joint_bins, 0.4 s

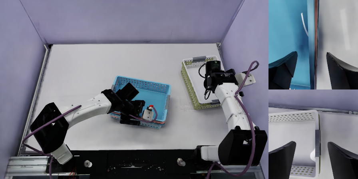R joints -4 78 66 -55 51 71, 280 -430 198, 22 -79 -57, -98 -15 -16, 67. L joints -51 96 65 -35 21 51, 206 -1 83, -2 -53 -85, -96 25 -13, 59. Camera -156 8 963, 51 -1 -86, -2 -100 1

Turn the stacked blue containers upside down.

129 128 127 128 128 128 205 128 129 126 132 128 128 175
